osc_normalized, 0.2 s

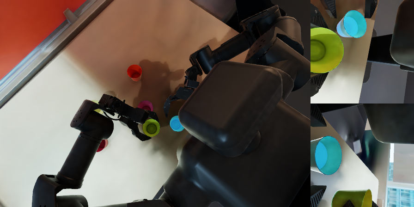R 95 -6 67, -41 86 -31, 90 44 0, 108. L 166 92 107, -63 -16 -76, -24 97 0, 75. Camera 138 111 824, 13 -16 -98, -77 -63 0

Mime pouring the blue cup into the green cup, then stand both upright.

[-0.022, 0.050, -0.048, 0.000, 0.000, 0.000, -1.00, 0.000, 0.000, 0.000, 0.000, 0.000, 0.000, -0.07]
